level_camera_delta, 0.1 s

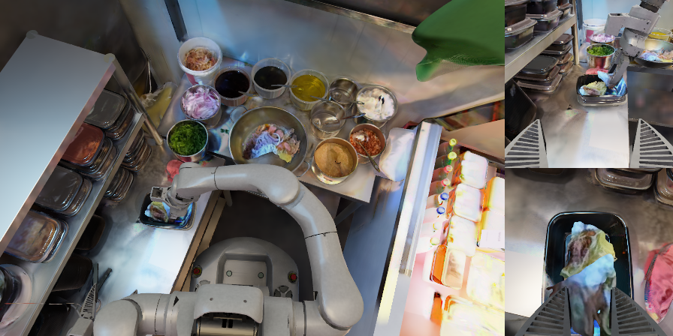R -301 1276 304, -30 95 4, 13 0 99, 53. L -431 1129 7, 11 57 82, 99 0 -14, 119. Camera 1407, 0 94 34, 100 0 0

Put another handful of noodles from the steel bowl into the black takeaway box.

R500521499500500500498 L500500500
